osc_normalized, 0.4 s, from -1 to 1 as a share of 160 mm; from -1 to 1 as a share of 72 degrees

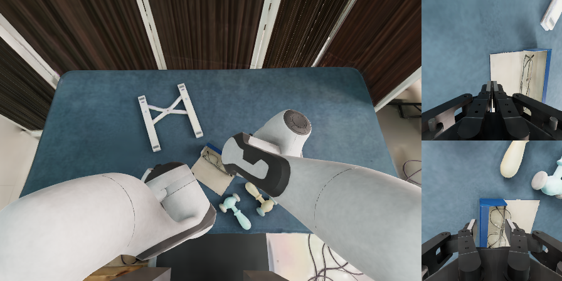R 462 -124 103, 3 25 -97, -86 50 10, 40. L 391 59 65, 40 -30 -87, 71 -50 50, 1. Camera 208 -24 870, 39 1 -92, 2 -100 0

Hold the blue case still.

[0.000, -0.004, 0.007, -0.002, -0.004, 0.001, 0.06, -0.003, -0.007, 0.005, 0.002, -0.003, -0.001, 0.99]
